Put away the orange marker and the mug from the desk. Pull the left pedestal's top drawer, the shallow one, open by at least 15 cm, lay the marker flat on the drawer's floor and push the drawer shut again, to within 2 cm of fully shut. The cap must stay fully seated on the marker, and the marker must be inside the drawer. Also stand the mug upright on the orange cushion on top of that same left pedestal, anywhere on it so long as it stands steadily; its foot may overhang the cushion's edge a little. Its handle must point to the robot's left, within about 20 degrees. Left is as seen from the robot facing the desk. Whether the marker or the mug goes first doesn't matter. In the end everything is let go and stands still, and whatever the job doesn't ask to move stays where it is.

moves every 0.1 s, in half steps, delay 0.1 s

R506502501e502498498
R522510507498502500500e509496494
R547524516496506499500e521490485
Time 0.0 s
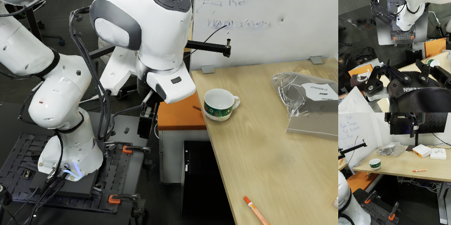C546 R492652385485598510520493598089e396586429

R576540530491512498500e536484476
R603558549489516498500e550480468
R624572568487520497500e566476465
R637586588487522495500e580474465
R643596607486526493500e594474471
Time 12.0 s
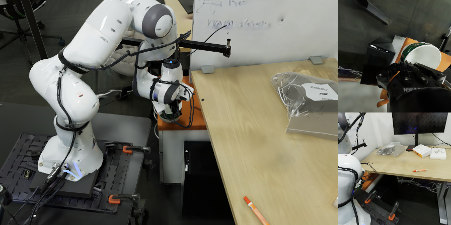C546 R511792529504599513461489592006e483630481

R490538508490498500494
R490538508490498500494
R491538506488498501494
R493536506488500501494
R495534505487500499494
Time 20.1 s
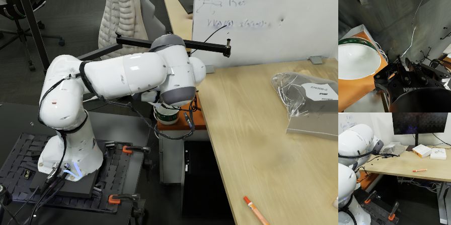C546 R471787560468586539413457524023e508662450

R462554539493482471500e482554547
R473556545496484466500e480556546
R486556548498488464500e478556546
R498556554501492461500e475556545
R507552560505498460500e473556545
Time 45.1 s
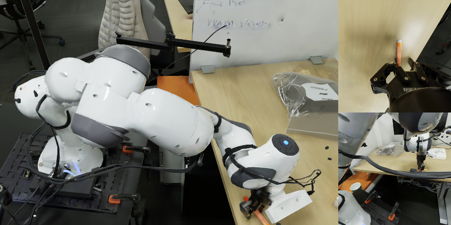C546 R572751380496600501412497452046e475619375

R532510497498500492500
R528512496498500492500
R522514499501500494500
R515516503
R509512502
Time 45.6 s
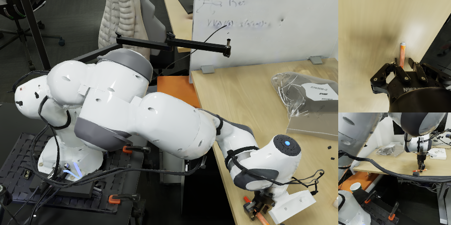C546 R576751379499600500413499451046e477621375

R504506499
hold
hold
hold
R500498500498500500460
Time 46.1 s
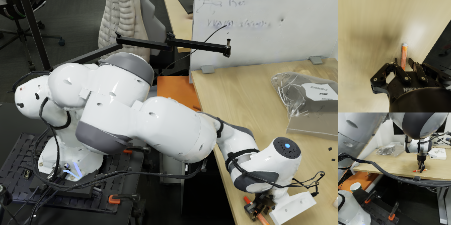C546 R576752379500600500413500452046e477622374

R500498500498500500460
R498500500500500500460
R495502503500500500468
R493504504500500500478
R493504504500500502484
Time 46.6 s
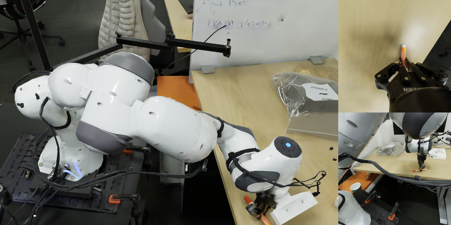C546 R577752379500600500412500452016e477622374

R493504504500500502484
R493504504500500502484
R493504504
R493504504
R493504504
R493504504
R493504504
R493504504
R493504504
R493504504
R493504504
R493504504
R479466527498504498490
R466426549495506497490
R453418572493508495490
R442414581489508496490
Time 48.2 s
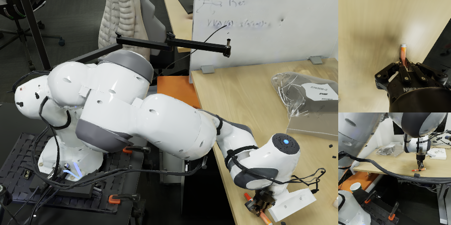C546 R577749384502600500411502454016e476619376

R432426579489510496490
R437444555489508498490
R434458554491508498490
R435466558491508498490
R436470570491510498490
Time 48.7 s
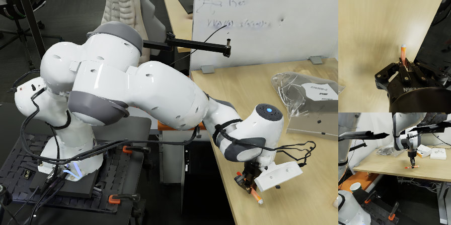C546 R569742398504600496409502459016e473608384

R444472554491508498490
R445474555491506498490
R446478559491508496490
R442480568489508496490
R450482552489506496490
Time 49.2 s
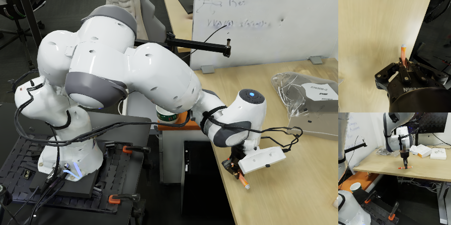C546 R562741412505600495407503464016e471602390

R449482555489506496490
R449482557491508496490
R443486564491508496490
R452486550491506496490
R450488550491506496490
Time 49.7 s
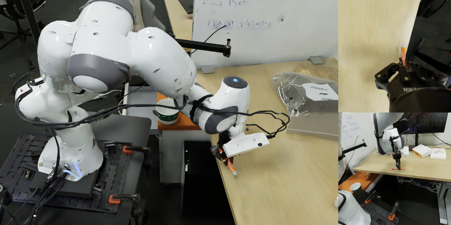C546 R554742426506600494405504468016e471598397

R451490554491506496490
R446494561491508496490
R456492549491506496490
R454494549493506495490
R454496551492508494490
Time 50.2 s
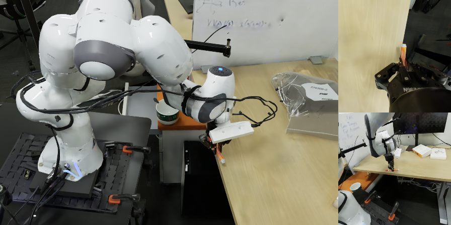C546 R547743439507599492404504472016e472596403

R450500558494508493490
R456498543495506495490
R457500545495506495490
R459502546495508495490
R455506555494508493490
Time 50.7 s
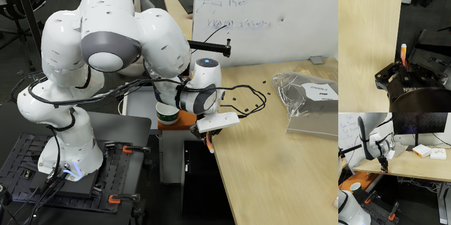C546 R539745451508599493403506477016e473595408

R463504543495506495490
R461506546497506495490
R462510548499508494490
R457514557501508494490
R465512545499506496490
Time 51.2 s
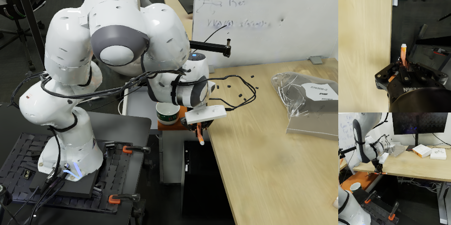C546 R531748463510599493402509481016e476596413

R462514552502506498490
R463518555503508497490
R457522565503508497490
R464518551503506497490
R463520553503506497490
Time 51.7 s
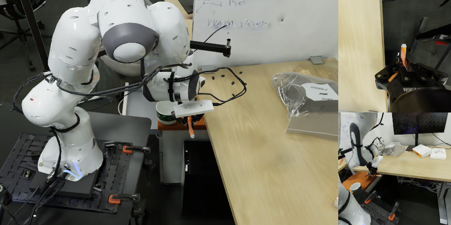C546 R523752475511599495402510486016e480598418

R466522557505508497490
R461526564507508496490
R473520553505506497490
R474522557505506497490
R475522561507508496490
